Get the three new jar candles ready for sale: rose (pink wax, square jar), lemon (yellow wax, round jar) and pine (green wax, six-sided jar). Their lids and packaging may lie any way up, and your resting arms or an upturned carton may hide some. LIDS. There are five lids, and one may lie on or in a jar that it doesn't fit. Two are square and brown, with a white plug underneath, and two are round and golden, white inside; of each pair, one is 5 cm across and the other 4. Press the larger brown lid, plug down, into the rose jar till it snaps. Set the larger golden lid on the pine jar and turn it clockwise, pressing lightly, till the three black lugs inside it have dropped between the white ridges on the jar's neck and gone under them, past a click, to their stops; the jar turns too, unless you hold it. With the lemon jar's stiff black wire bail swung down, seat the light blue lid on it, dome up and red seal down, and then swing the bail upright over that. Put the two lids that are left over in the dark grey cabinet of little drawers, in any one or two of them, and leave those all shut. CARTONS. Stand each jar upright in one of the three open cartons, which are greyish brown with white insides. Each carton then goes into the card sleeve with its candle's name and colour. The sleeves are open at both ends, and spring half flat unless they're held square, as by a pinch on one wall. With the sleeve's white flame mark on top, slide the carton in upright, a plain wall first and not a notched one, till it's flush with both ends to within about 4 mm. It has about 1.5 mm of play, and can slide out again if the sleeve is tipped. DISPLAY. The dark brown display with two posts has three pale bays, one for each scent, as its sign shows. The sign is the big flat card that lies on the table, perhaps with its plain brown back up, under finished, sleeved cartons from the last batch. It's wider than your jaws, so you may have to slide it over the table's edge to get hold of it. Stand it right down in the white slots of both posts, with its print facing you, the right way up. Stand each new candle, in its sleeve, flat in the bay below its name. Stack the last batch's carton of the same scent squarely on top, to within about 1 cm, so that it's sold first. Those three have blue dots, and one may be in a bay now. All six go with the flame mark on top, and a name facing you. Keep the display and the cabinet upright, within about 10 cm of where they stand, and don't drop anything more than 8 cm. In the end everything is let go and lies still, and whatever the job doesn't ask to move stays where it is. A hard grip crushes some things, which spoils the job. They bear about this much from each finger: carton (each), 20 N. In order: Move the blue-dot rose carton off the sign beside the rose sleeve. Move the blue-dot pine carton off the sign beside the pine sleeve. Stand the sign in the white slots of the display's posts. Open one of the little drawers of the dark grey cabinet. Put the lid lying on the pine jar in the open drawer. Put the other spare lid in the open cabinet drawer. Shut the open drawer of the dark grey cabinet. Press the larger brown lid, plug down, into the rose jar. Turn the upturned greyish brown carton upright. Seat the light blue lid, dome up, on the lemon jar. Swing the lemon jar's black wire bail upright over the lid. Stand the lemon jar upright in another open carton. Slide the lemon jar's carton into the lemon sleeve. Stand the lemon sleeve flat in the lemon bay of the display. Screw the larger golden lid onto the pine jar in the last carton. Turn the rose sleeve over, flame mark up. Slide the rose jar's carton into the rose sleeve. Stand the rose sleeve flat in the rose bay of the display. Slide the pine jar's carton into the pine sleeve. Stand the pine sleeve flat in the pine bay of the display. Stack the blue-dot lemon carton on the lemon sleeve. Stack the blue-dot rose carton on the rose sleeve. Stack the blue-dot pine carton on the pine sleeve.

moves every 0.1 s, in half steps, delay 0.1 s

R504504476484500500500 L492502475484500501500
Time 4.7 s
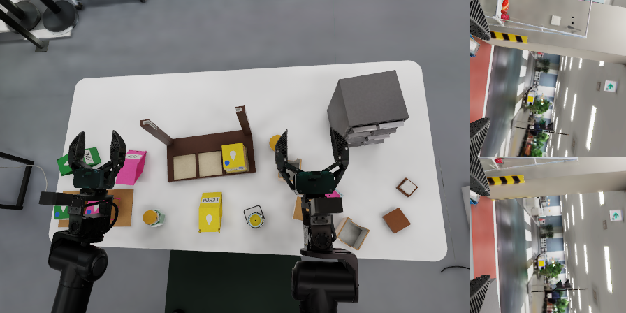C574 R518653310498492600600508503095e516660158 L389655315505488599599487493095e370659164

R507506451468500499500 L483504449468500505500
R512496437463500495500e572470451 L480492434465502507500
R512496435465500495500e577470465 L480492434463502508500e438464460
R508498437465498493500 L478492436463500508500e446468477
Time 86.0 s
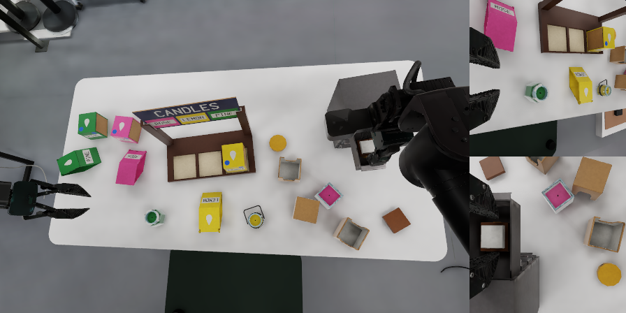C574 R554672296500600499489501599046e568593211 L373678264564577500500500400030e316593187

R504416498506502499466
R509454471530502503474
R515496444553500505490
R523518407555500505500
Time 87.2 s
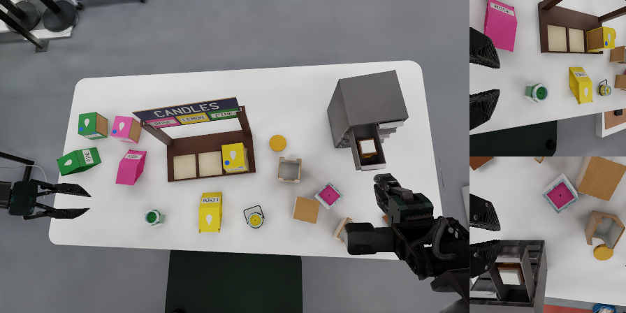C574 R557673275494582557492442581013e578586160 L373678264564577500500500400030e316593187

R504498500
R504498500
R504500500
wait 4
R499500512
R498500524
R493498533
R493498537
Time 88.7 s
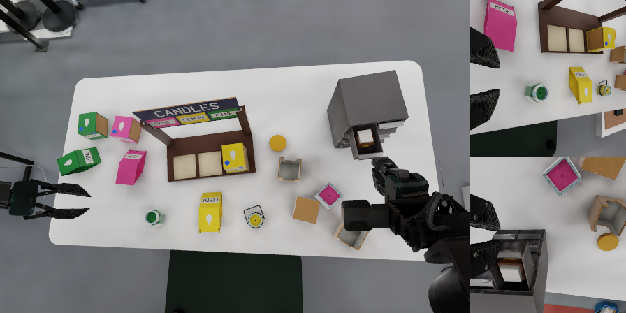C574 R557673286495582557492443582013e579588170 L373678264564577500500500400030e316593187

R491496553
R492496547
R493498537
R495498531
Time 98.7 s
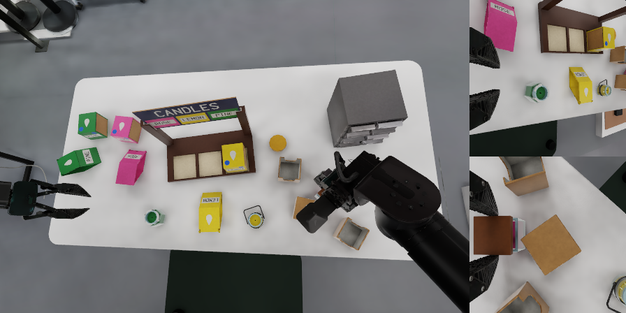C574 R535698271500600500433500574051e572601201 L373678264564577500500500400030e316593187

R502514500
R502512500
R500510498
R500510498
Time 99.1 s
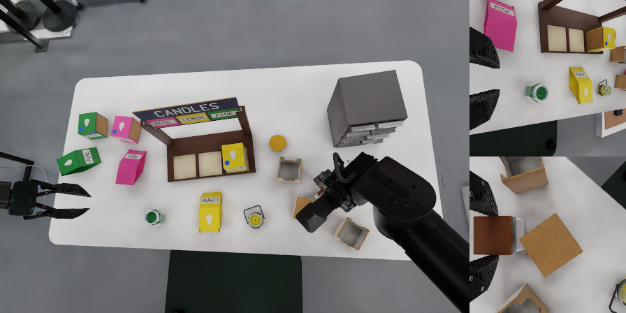C574 R535701271500600500433500574051e572602201 L373678264564577500500500400030e316593187

R500506500
hold
hold
hold
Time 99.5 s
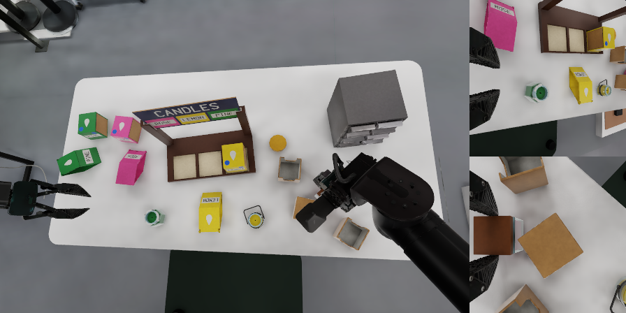C574 R535702271500600500433500574051e572602202 L373678264564577500500500400030e316593187

hold
R500504498
R500508498
R502510498
R500508500
R500504500
hold
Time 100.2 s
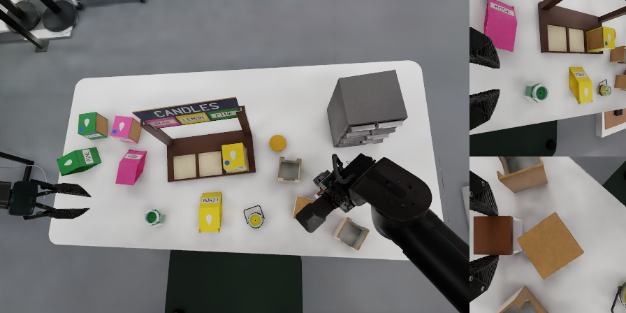C574 R535703271500600500433500574051e572602202 L373678264564577500500500400030e316593187

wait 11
R500488500
R500470500
R500444500
R503426506
R504422502502506500490
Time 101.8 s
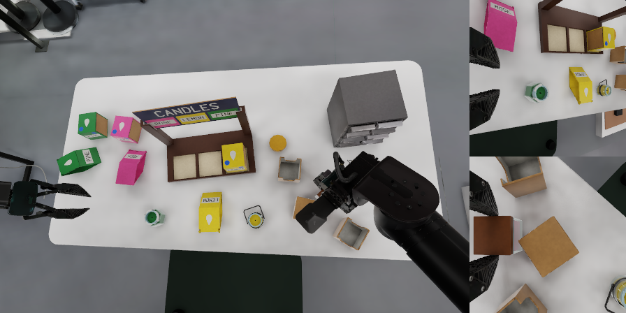C574 R535697270500600499433501574051e572600200 L373678264564577500500500400030e316593187

R508424497502512500490
R518440478502536500490
R527454461504560500490
R533466443502574500490
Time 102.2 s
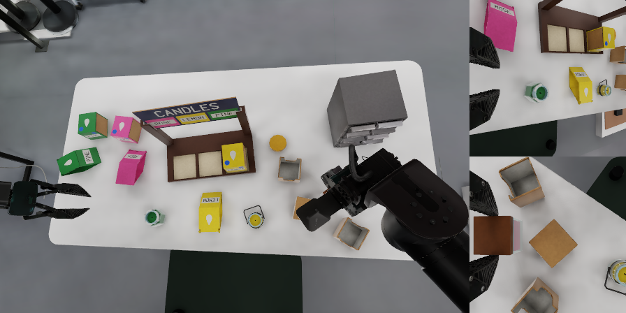C574 R538684267500600500449500586051e575596194 L373678264564577500500500400030e316593187

R532470437500580500490
R534470435500582500490
R532470437500580500490
R532472439500578498490
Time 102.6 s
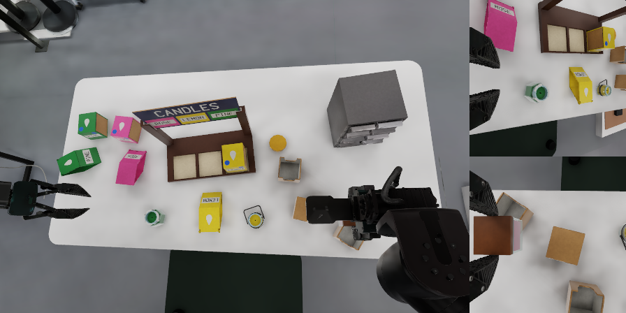C574 R544679255499600499506501600051e578591183 L373678264564577500500500400030e316593187

R533472445502578498490
R524482460502558500490
R520492476502538500490
R509502491502518500490
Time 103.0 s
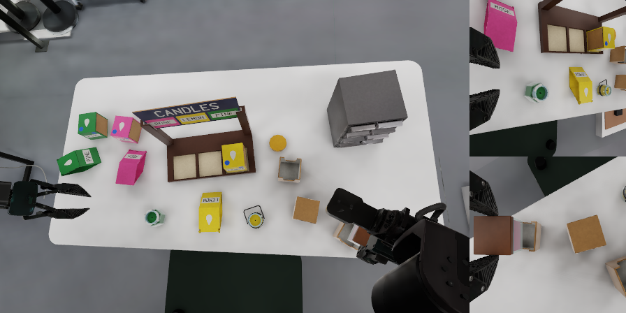C574 R550676244500600499551501586051e579588178 L373678264564577500500500400030e316593187

R504506500
R502504500
hold
hold
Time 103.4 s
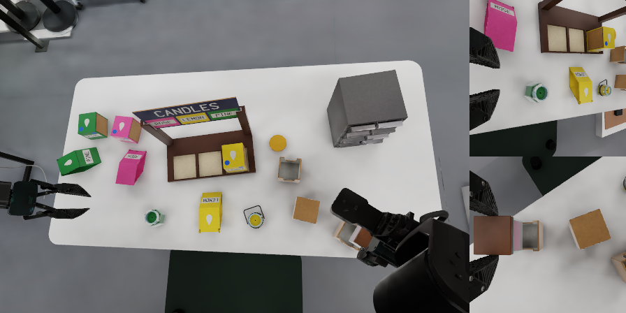C574 R551677243500600500556500583051e579588178 L373678264564577500500500400030e316593187

hold
R491506509500498498490
R481512514
R479524512
R489530507498498498490
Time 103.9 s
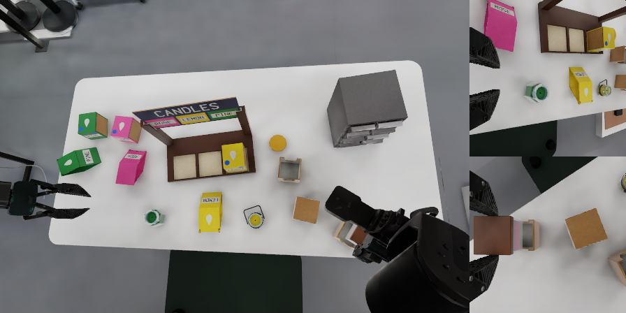C574 R549679245501600500555500584051e578589181 L373678264564577500500500400030e316593187

R496524502
R498520500
R500518500
R498518500
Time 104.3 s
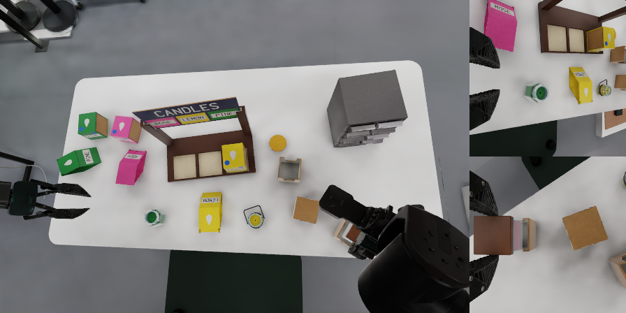C574 R548683246502600499554500584051e578591184 L373678264564577500500500400030e316593187

R498516500
R498514500
R498512500
R498510500
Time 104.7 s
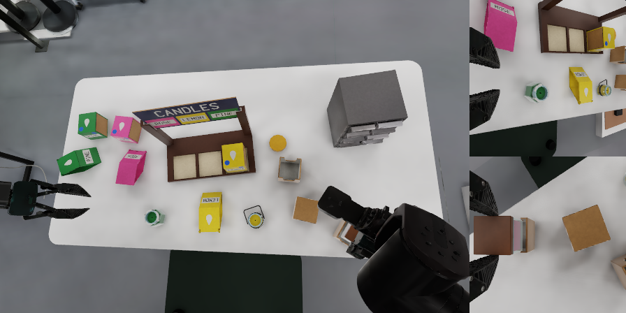C574 R548687246502600499554500584051e578592185 L373678264564577500500500400030e316593187

R498510500
R498506500
hold
hold
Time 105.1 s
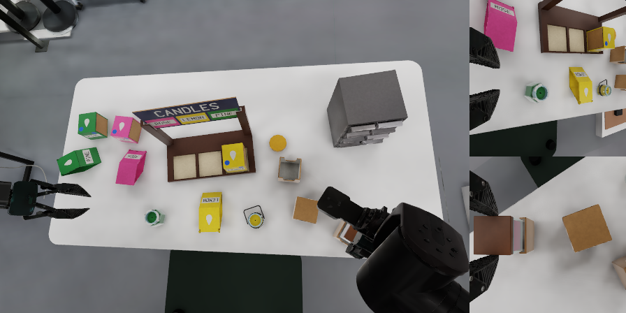C574 R548688245502600499554500584051e578592185 L373678264564577500500500400030e316593187

hold
R500516502
R500532502
R500540496
R500538496
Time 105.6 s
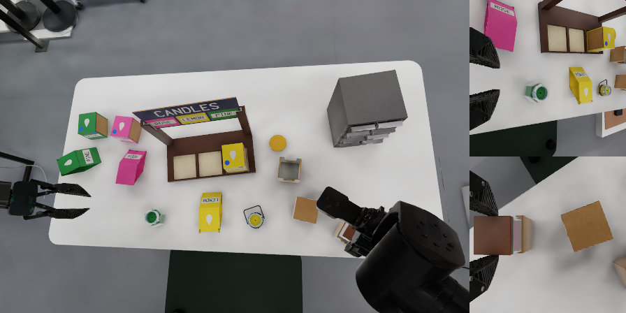C574 R548692246502600499554500584051e578593186 L373678264564577500500500400030e316593187

R500524496
R500520498
R500520500
R500520498
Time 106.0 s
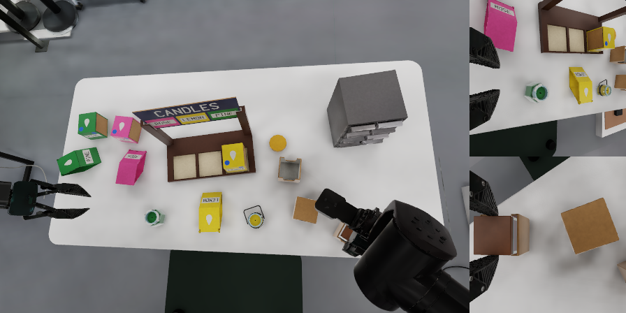C574 R548697246502600499554500584051e577594187 L373678264564577500500500400030e316593187

R500516498
R500510498
R500510498
R500514500
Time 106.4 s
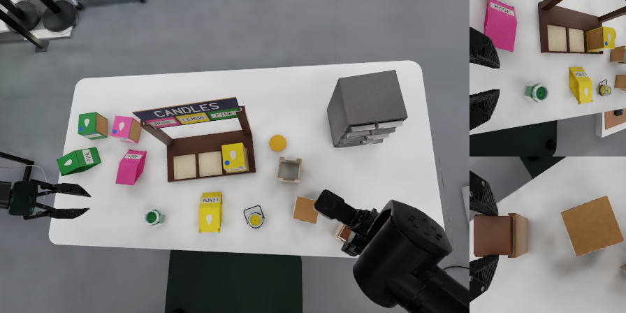C574 R548700246502600499554500584051e577595188 L373678264564577500500500400030e316593187

R500514500
R500508498
hold
hold
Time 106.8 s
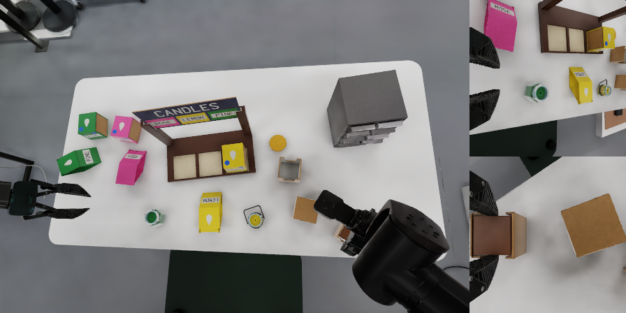C574 R548702246502600499554500584051e577596189 L373678264564577500500500400030e316593187

hold
R500500500500500500518
R500500500500500500518
R500500500500500500516
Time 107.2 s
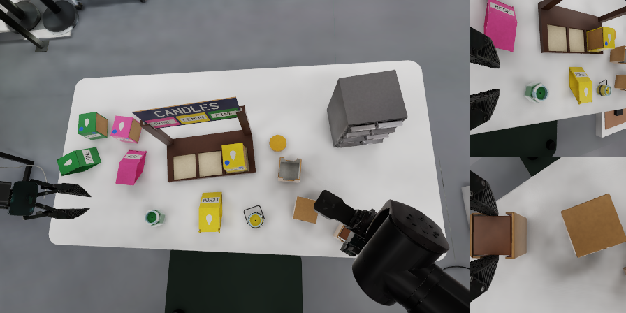C574 R548702246502600499554500584056e577596189 L373678264564577500500500400030e316593187

R500500500500500500507
hold
hold
hold
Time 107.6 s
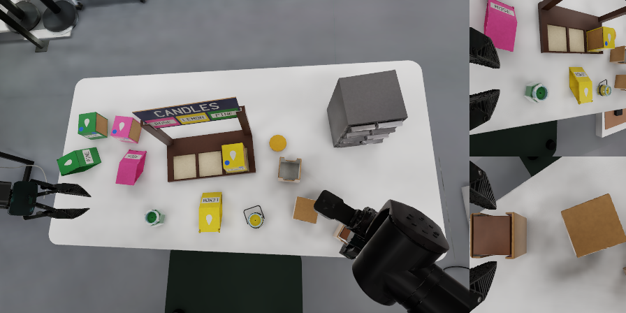C574 R548702246502600499554500584068e577596188 L373678264564577500500500400030e316593187

hold
R500484500
R500468500
R498444504506504499510
R494430505508506499510
R475442510526518502508
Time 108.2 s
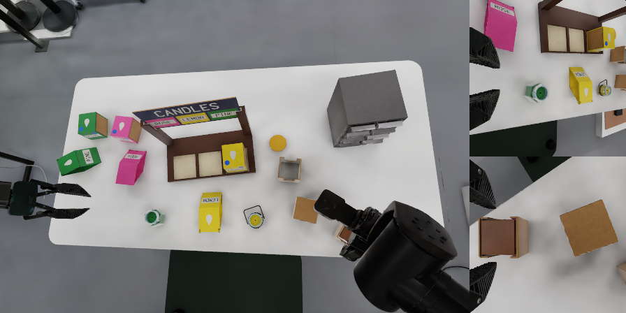C574 R547695245501600500556499583072e577594186 L373678264564577500500500400030e316593187

R459462514543530504500
R449474509551538505500
R445476509557544507500e506472431
R440480506559548509500e503474429
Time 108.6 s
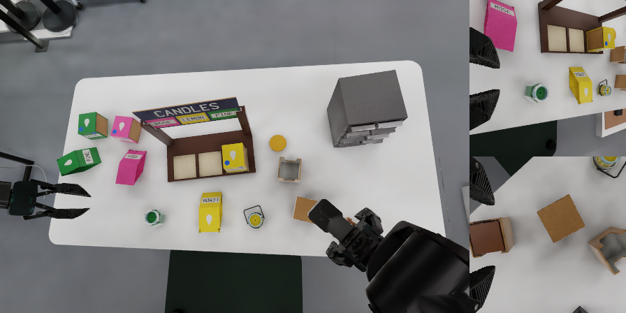C574 R539688249501597526569481570078e579589179 L373678264564577500500500400030e316593187

R443486495559550509500e501482442
R446496485553546513500
R447510475544536516500
R456518482544530516500
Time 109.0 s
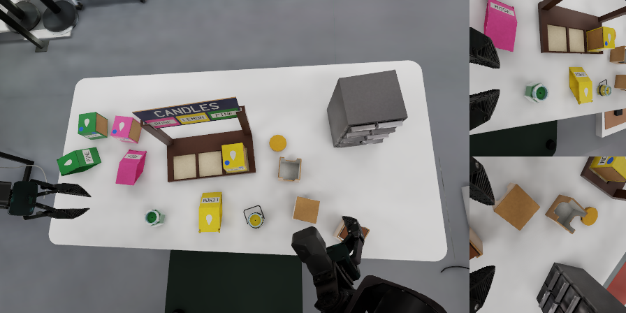C574 R529683254510576564587463531078e579588171 L373678264564577500500500400030e316593187

R452526482546526520500
R462538479544524524500
R466544481544520524500
R477550486546516524500
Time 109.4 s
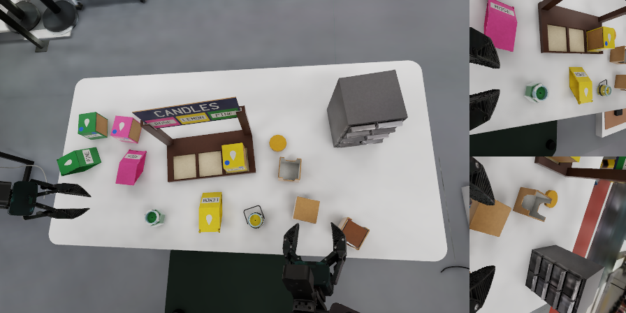C574 R522684255516548586595470499078e577602177 L373678264564577500500500400030e316593187

R477552492551514527500
R483548494546512524500
R482542498540510520500e436620458
R494530497527510514500
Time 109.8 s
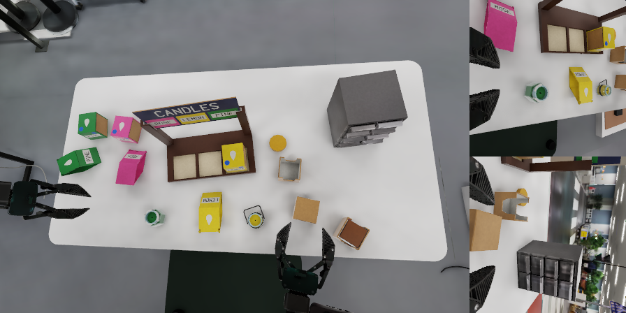C574 R518691255519517597598492482078e567626184 L373678264564577500500500400030e316593187

R503526494517510508500
R500512500511504505500
R500506500
hold
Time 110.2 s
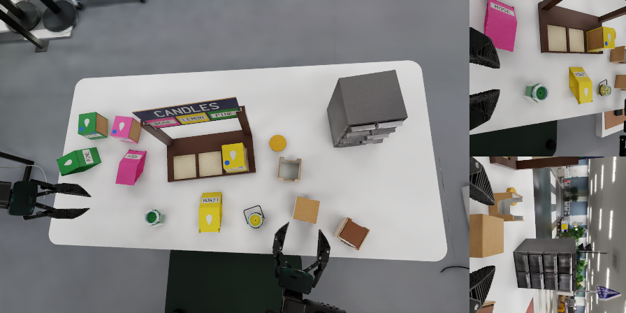C574 R517695254523507597597500477078e560637178 L373678264564577500500500400030e316593187

hold
hold
R503520510
R504538520
R504536522
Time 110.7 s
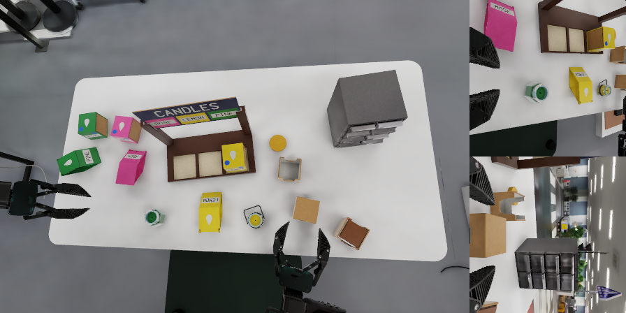C574 R518697255522507597597500477078e559639177 L373678264564577500500500400030e316593187

R504526522e482520476
R504520520e485518467
R513522511
R507516509
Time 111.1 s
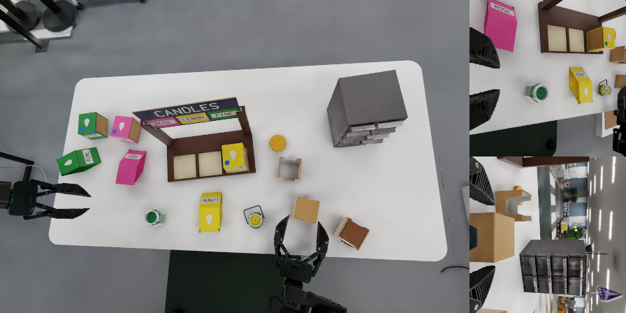C574 R518702259522507597598500478078e555643175 L373678264564577500500500400030e316593187

R503510512
R501508514e490508481
R503506516e490508477
R509510509
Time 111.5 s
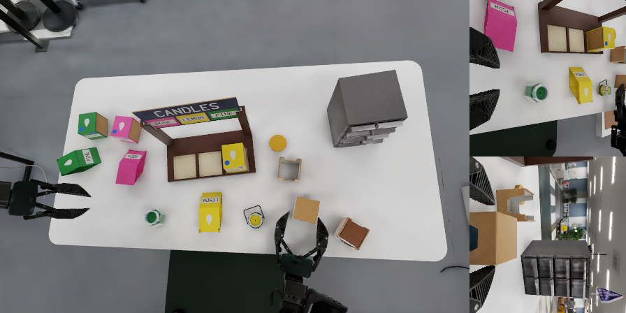C574 R519704262522507597598501478078e553644174 L373678264564577500500500400030e316593187

R507508509
R503504508500502498494
R500500504500502500494
R498500502500500500488
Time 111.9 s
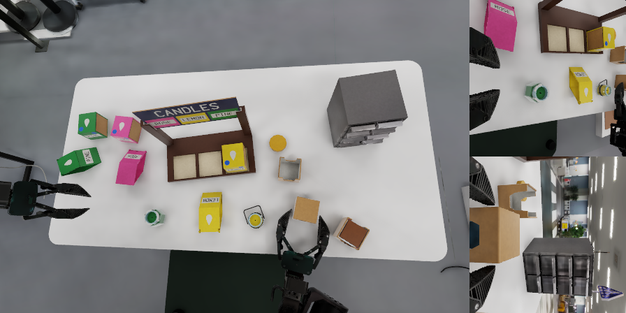C574 R520706263523507597597500477076e552645172 L373678264564577500500500400030e316593187

R500500502500500500488
R500500502500500500488
R500500502500500500488
R500500500500500500488
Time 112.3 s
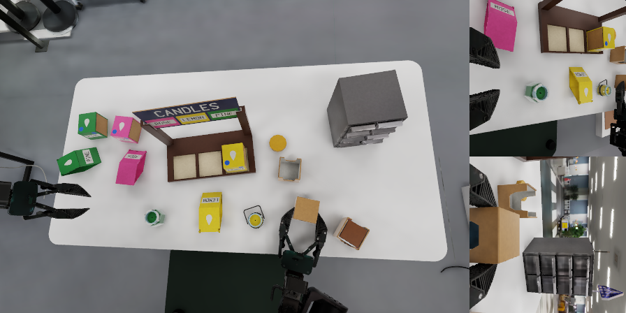C574 R520706263523507597597500477063e552645173 L373678264564577500500500400030e316593187

R498500500500500500488
R500500500500500500494
R500500500500500500494
R500500500500500500494
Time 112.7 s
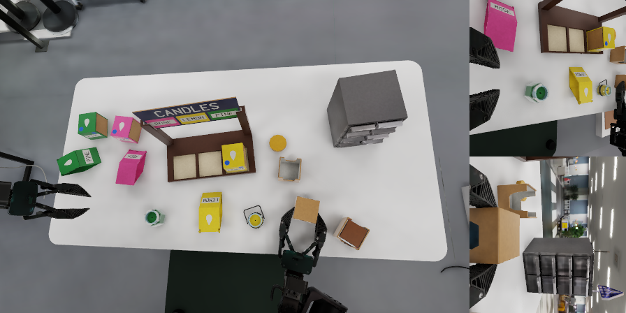C574 R520706264523507597597500477062e552645173 L373678264564577500500500400030e316593187

R500500500500500500504
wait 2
R500484500
R500468500
R502446500500498498500
R502432500500498496500
